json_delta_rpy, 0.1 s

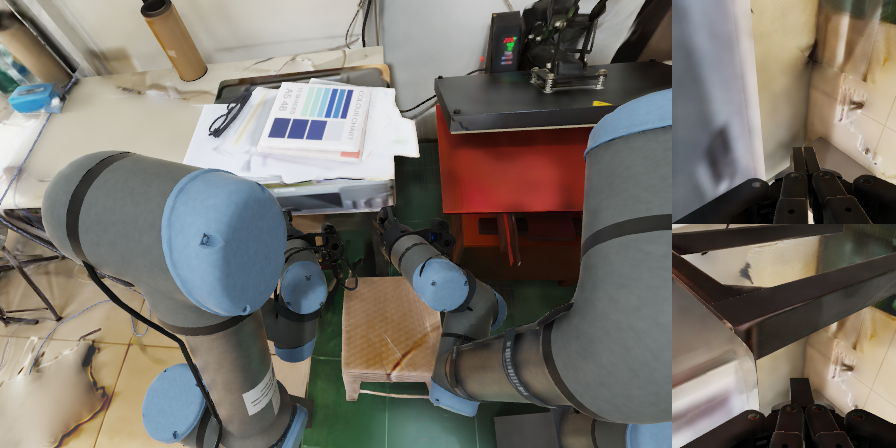R 405 50 186, 71 37 -60, -63 -5 -78, 1. L 394 271 188, 71 37 -60, -62 -5 -78, 2. Camera -4 3 936, 47 17 -87, 8 -99 -15

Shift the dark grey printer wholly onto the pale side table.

{"right": {"position": {"x": 1.6, "y": 0.2, "z": 0.2}, "grip": 0.00}, "left": {"position": {"x": 0.9, "y": 0.5, "z": 0.1}}}
